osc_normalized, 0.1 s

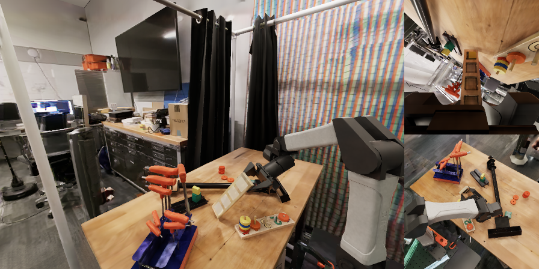R 321 -1 167, 48 74 -47, -84 23 -49, 51. Camera 62 454 470, 69 -68 -24, -71 -71 -2

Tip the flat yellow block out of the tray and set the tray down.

[-0.005, -0.014, -0.018, 0.049, -0.001, -0.007, -0.19]
